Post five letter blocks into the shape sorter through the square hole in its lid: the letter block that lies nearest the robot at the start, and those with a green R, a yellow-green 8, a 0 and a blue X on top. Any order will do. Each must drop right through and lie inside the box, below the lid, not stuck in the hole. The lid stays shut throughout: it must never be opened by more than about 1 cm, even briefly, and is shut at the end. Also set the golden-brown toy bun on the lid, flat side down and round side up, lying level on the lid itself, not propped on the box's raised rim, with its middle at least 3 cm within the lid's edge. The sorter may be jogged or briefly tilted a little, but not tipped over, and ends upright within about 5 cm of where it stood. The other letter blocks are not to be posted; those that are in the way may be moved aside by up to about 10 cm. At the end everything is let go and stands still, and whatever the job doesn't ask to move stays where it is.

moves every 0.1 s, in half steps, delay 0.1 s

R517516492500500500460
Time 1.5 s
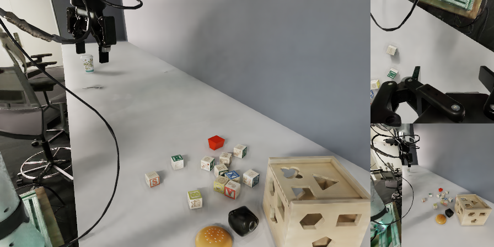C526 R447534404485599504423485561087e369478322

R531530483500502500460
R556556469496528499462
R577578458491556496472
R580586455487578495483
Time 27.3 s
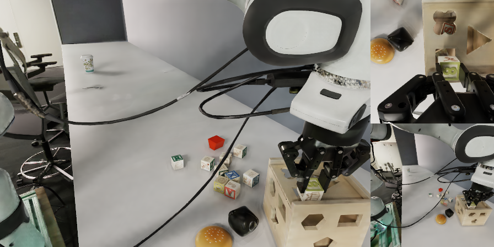C526 R556577333503599515600498495030e440480345

R499506513508496500490
R499506513506496501490
R498506511506496501490
R498506509
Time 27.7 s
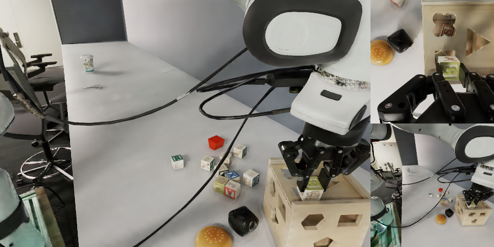C526 R556577334503599517600498496030e440480345

R497506507
R497506507
R497506507
R497506507
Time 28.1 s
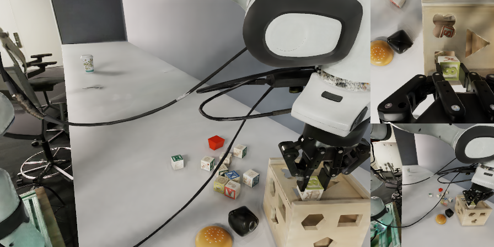C526 R556577334503598518600497497030e440480344

R497506507
R497498507
R497492507
R497492507
R499494506
R501494506
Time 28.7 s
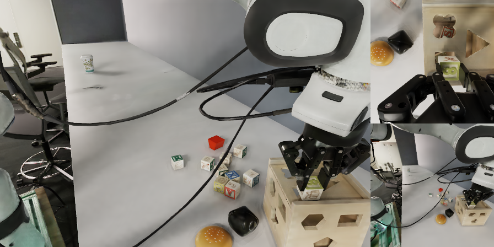C526 R556577334503598518600498497030e440481344

R501494506
R501496506
R499498506
R499500504
R497502505
R497502505
R497504505
R497504505
R495506505
R495506505
R495506505
R495506505
R495506505
R495506505
R495506505
R495506505
R495506505
R495498505
R495490503
R497492505
R499492504
R499494504
R498494502
R498496502
R498498502
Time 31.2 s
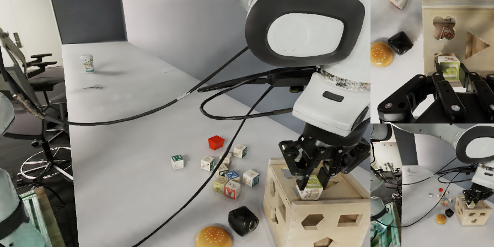C526 R556577335503598519600498497030e441481344

R498500500
R496502501
R496502501
R496504501
R496504501
R494504501
R494504501
R494504501
R494504501
R494504501
R494504501
R494504501
R494504501
R494504501
R498508498
R502514498
R505518497
R509522496500500502490
R508526498
R508530500499500504490
R506532501
R502536502
R500532502
R500510500
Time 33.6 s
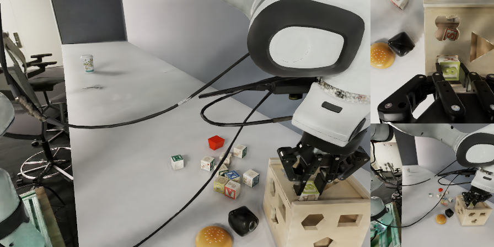C526 R555581335500598519600501497030e442482344

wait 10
R502498500
R503500503
R503500505
R504500507
R504500507
R504500507
R504500507
R504500507
R504500507
R504500507
R504500507
R504500507
R502500508
R502500508
R502500508
R502500508
R502500508
R502500508
R502500508
R502500508
R502500508
R502500508
R502500508
R502500508
R502500508
R502500508
R502500508
R502500508
R502500508
R502500508
R502500508
R502500508
R502500508
R502500508
R502500508
R501500506
R501500506500502498517
R502500508500502498517
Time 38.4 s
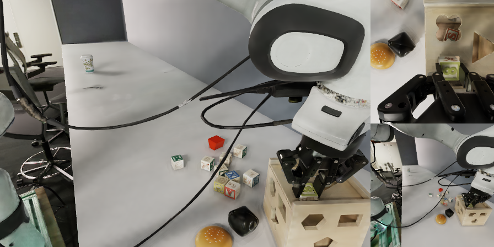C526 R555582336499598520600501498030e443482344

R502500508500502498517
R501500504498502498509
hold
hold
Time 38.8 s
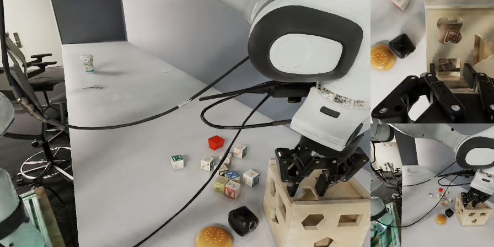C526 R555582336499598520600501498047e443482345

hold
hold
hold
R499498496
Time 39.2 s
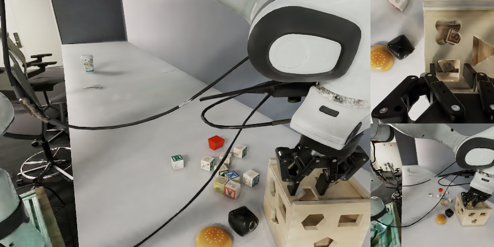C526 R556582337500598520600501497047e443482345

R497498495
R497498495
R497498495
R497498495
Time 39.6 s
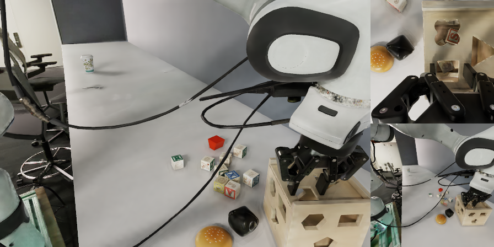C526 R556582337500598520600500497047e443482345

R497498495
R497498495
R497498497
R499498496
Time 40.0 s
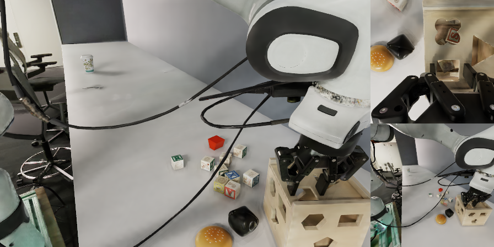C526 R556582337500598519600500497047e443482345

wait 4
R497476507
R492452510
R460446548500496500500
R427448584498492500500
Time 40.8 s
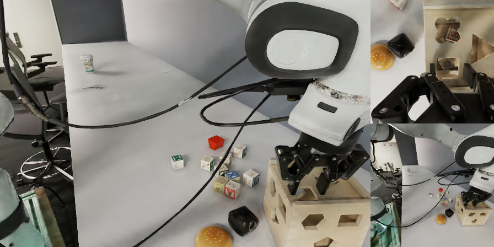C526 R555580337501598518600500497047e441481345

R396466618496488499500
R375482637493484497500
R368498641491480496500
R365508639488478494500
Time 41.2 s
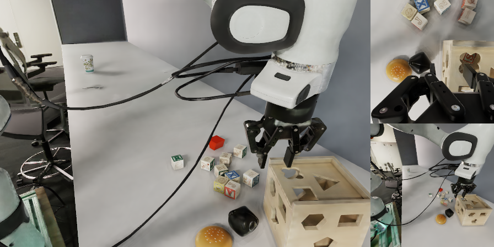C526 R543576353498599515600501503047e430475349

R368514634488478492500
R371518630488478491500
R375522627488478492500
R378526624488478492500
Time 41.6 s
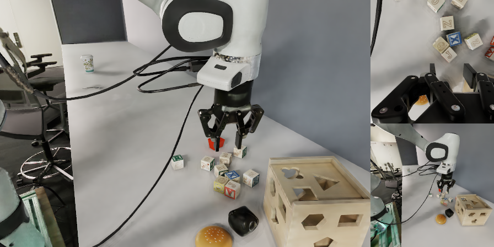C526 R523580375498600508599501515047e415470351

R384532623488480492500
R390538621490480492500
R404548610492486494500
R416556599495490495500
